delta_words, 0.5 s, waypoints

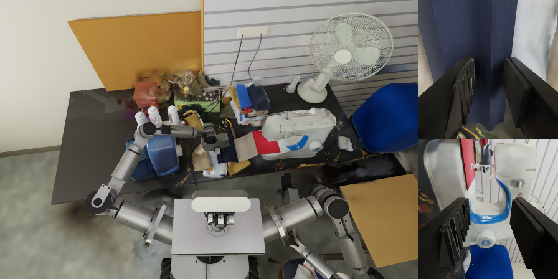R 418 1081 371, 3 0 100, 0 -100 0, 40. L 87 1180 562, 24 97 4, -96 24 -13, 27. Camera 1233, 2 88 48, 100 -2 0

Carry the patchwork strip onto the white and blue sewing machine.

R right 1 down 2 away 1 tipaway 0 open 1 L left 5 up 14 near 2 tipaway 0 close 1
